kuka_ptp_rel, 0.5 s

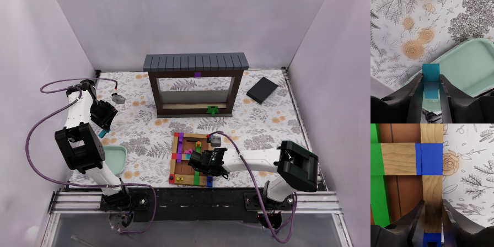R joints 70 90 49 -41 28 72, 139 -69 30, 49 -4 -87, -8 -100 0, 20. L joints 17 100 86 -72 12 57, 303 396 126, 13 -18 -98, -64 -77 6, 19. Camera -179 23 949, 51 2 -86, 0 -100 -2

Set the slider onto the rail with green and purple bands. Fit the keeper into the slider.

R: GRIP(0.1)
L: PTP_REL {A1 -16.04, A2 -2.46, A3 0.56, A4 -3.58, A5 -2.20, A6 -23.16}
L: GRIP(0.0)
